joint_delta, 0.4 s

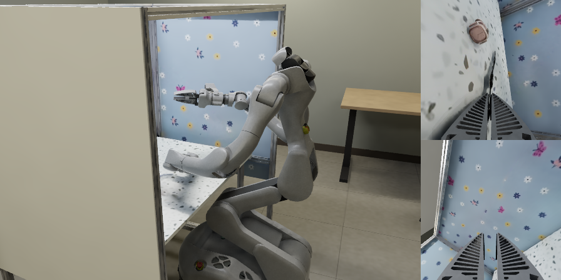R joints -85 -3 12 -141 83 -41 -16, 564 -110 354, 90 43 8, 30 -46 -84, 25. L joints 54 37 31 -86 -95 60 -11, 436 -62 20, 12 -91 -39, -15 -40 90, 4. Camera -299 1606 812, 34 -87 -34, -93 -37 0

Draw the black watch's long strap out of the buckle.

R500500500500500500500501 L508500488477470502540530
